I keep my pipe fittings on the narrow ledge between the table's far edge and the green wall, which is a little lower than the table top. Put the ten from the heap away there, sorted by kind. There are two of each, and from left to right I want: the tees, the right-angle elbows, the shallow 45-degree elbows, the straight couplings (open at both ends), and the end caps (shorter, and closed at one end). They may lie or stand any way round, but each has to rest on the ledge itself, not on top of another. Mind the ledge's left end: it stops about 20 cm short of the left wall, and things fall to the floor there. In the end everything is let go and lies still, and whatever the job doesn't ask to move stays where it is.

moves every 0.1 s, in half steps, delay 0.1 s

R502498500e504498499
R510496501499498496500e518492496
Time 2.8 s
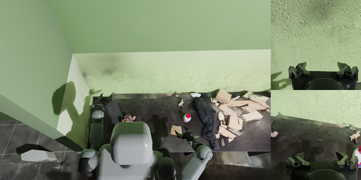C559 R601818344468560574592502538090e570795220 L434816432511528595599501488089e424812275

R523490503497496492500e535480493
R531484506496494488500e556470493
R540478511496492484500e571458491
R542474517496490482500e586446493
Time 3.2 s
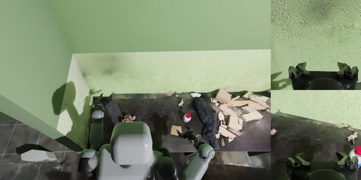C559 R607815345470563572591497541090e579789219 L434816432511528595599501488089e424812275

R543468523495486480500e597432500
R540466531493484479500e606420508
R536462542491482477500e613408520
R521460554491478477500e616398535
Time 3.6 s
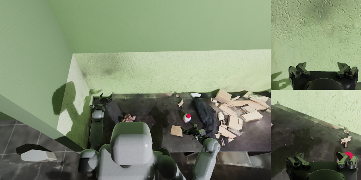C559 R615808352472569566585487550090e598775221 L434816432511528595599501488089e424812275

R507462566491476479500e611390550
R490468576491474479500e606384569
R470476582491470481500e598382588
R447486590490468483500e587386608
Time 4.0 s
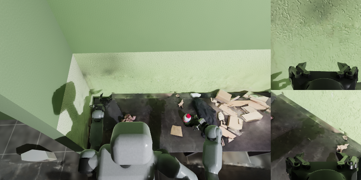C559 R613801367470576558573479565090e618754234 L434816432511528595599501488089e424812275

R425500592488468485500e571392626
R399512594488466487500e555400642
R376528589487466492500e538412654
R355544579487466496500e519428663
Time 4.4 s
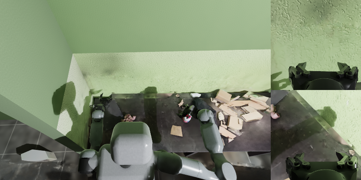C559 R596802385465582546557479580090e629735259 L434816432511528595599501488089e424812275

R339556567486466498500e502446667
R325572549484468500500e483464668
R317576534486468502500e469480663
R312580514484470504500e455494653
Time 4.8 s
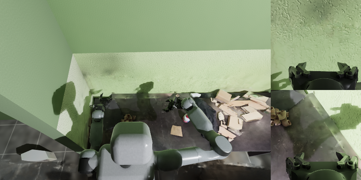C559 R563814397456584531539487591090e628726290 L434816432511528595599501488089e424812275

R310582498483474506500e444508644
R314580484485476508500e438520629
R325576470487476510500e434528613
R338570461487480508500e434532597
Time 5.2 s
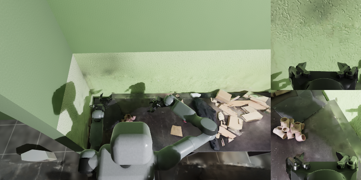C559 R523830395447583513523500597090e616729317 L434816432511528595599501488089e424812275

R357562456487484508500e436534581
R375550456487486508500e442532566
R402538462491490505500e452528549
R426526471495492505500e464522535
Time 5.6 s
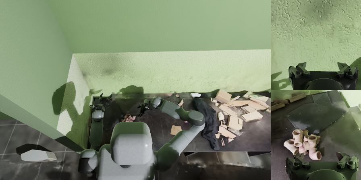C559 R502838388442582503515507599090e607734328 L434816432511528595599501488089e424812275

R455516480496494502500e478514519
R483508492e489506509
R496502499
hold
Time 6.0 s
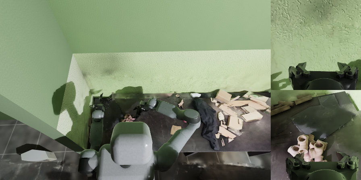C559 R497840385441581500513509599090e603736332 L434816432511528595599501488089e424812275

hold
hold
R492508501500502500486
R486514502500500500486
R482520498498500500476
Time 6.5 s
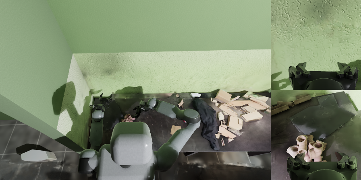C559 R495842386441581501513509599079e603737333 L434816432511528595599501488089e424812275

R482520498500500500484
R479522497500500500478
R478524499500498500486
R474530499500498500491
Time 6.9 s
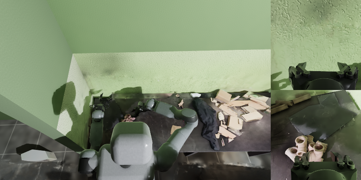C559 R491846386442581501513509599052e599740335 L434816432511528595599501488089e424812275

R472536500
R473536495
R475532495
R483522496498500500490e481506512
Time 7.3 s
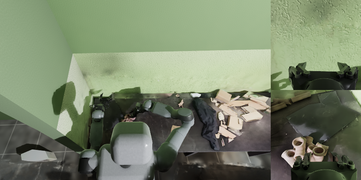C559 R486853386441581500513509599050e595743338 L434816432511528595599501488089e424812275

R490514497498500500490e487500510
R496506501500500500478
R496502502502500500483
R500500500500500500489
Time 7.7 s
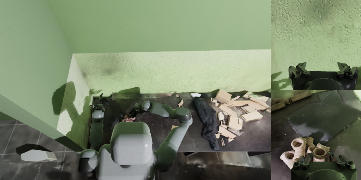C559 R486854386441581501513509599034e593743339 L434816432511528595599501488089e424812275

R499500496500500500492
R500476498500500500492
R500450500500500500492
R504418512
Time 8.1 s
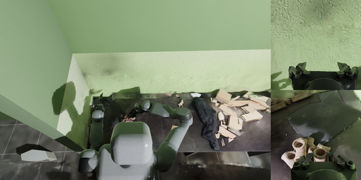C559 R486850385442581500513509599034e594741338 L434816432511528595599501488089e424812275

R508400517
R506434517
R501474510e502480500
Re498490502
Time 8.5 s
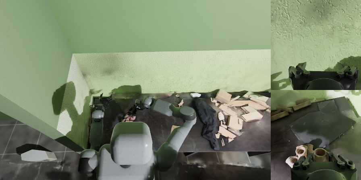C559 R486838387441581500513509599034e597735337 L434816432511528595599501488089e424812275

hold
hold
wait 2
R511502521503500496490
R523506539507502489490
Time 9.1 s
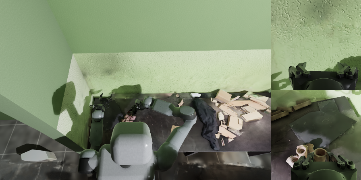C559 R487838389442582501513508599034e596733338 L434816432511528595599501488089e424812275

R546514577513504478490
R562520605520506471490
R570520622522508469490
R570520620522506469490e446466535
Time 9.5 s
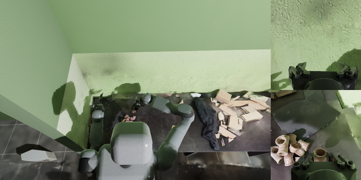C559 R499842407458590514517493598034e590730342 L434816432511528595599501488089e424812275

R570520622522506467490e436466537
R570518622522506465490
R569518624524506467490
R568520620522506467490
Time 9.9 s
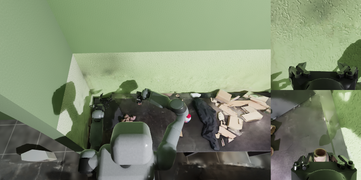C559 R514845433481593531518473595034e578728349 L434816432511528595599501488089e424812275

R571526616522506467490
R568526618522506467490e409526528
R553552594515506474490e406550520
R534570576512502480490
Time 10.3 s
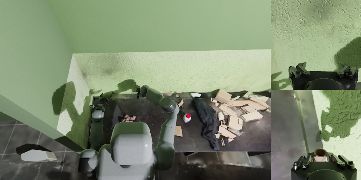C559 R528851457503590545515456588034e564734353 L434816432511528595599501488089e424812275

R515578536505500491490
R505572507
R502548498
R504530498
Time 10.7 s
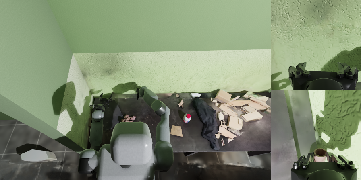C559 R530864461506588547513453587034e553745353 L434816432511528595599501488089e424812275

R502514500500500498517
R504508498500502498517
R502504498500500500513
hold
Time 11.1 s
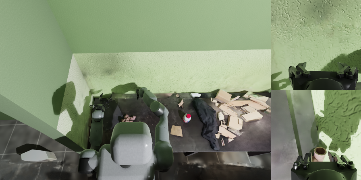C559 R529865461506588547513453587050e551748353 L434816432511528595599501488089e424812275

R504502499
R506500499
R504500499
hold
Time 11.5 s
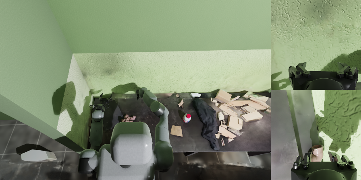C559 R530865461506588547513453587050e552747353 L434816432511528595599501488089e424812275

hold
hold
R499486494
R498474488
R495444474496500502500
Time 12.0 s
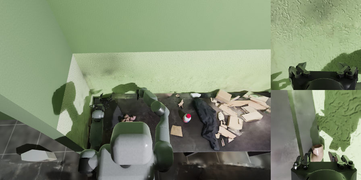C559 R529862459506589546513454588050e557741353 L434816432511528595599501488089e424812275

R495422460495498505500
R475418435490490513500
R462430408480486521500
R449456390477486523500
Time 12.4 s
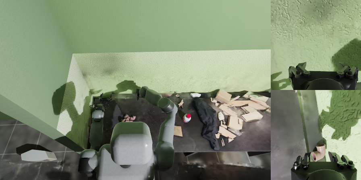C559 R524850446496592538511463592050e568730352 L434816432511528595599501488089e424812275

R441470389481486523500
R436484381479484523500
R436484381477484523500e538466483
R438482383479486523500e532470484
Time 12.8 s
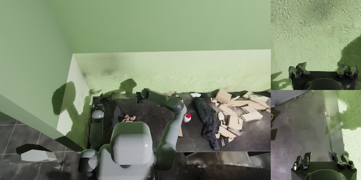C559 R511846422477595522506479598050e579722349 L434816432511528595599501488089e424812275

R440482383480486521500
R440486379479484521500
R436484379477484523500
R436484383479486523500
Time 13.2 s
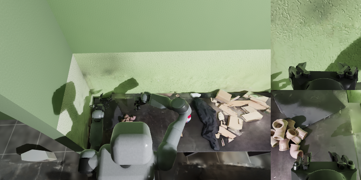C559 R498842398461592504497494600050e584719346 L434816432511528595599501488089e424812275

R439484385479486521500
R448490398480488517500
R457492417486490514500
R470494443489492511500
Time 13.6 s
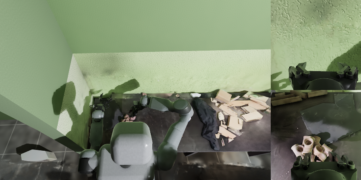C559 R487839379450586490489505599050e587721344 L434816432511528595599501488089e424812275

R481496460493494507500
R492500483
R495500491
R498500496
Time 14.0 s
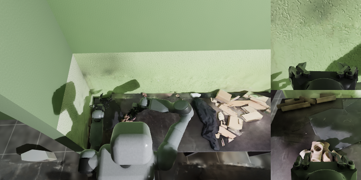C559 R484839374448584486486508599050e587722345 L434816432511528595599501488089e424812275

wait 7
R494510497499486496500
R487520496499470494500
R482528498499466492500
R482532498499466490500
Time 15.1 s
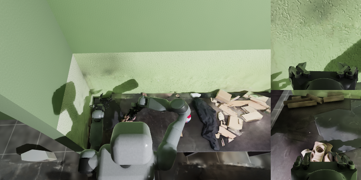C559 R482842373453585477471510595050e581723348 L434816432511528595599501488089e424812275

R479538495499480494500
R477544493
R484544488
R486536488
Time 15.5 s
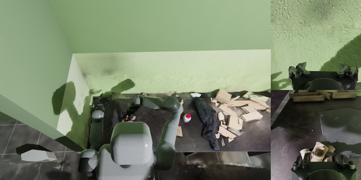C559 R478849371457586472463511592050e572726351 L434816432511528595599501488089e424812275

R491524493500500498491
R495516495500500498491
R498510500502500500478
R500506502502500500483
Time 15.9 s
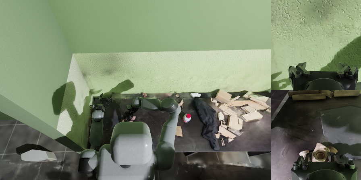C559 R476852370457586473463511592037e570729352 L434816432511528595599501488089e424812275

R502502500500500500489
R504502499500500498491
R507462507500500498491
R510422515500500498491
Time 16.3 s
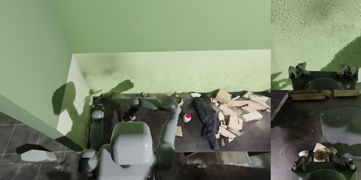C559 R477851369458586472462512592035e570727352 L434816432511528595599501488089e424812275

R503438522
R502476514
hold
hold
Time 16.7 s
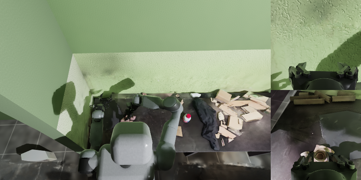C559 R477843372458586473463511592035e572723351 L434816432511528595599501488089e424812275

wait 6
R509498523508498501490
R518498546514496502490
R538494592529496504490
R553494626541494505490
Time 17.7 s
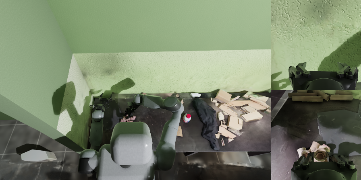C559 R481843381457588481459500591035e574721350 L434816432511528595599501488089e424812275

R558498634549494506490
R555506628555492507490
R558514622547492506490
R562520623541492505490
